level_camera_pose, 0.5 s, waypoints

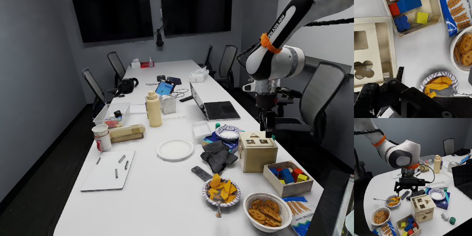R 319 420 681, 0 97 -22, -17 -22 -96, 88. Camera 656, -3 43 90, 100 8 0
R580605420500597478483478404088

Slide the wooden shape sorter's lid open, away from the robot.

R582614424498598479489479403088
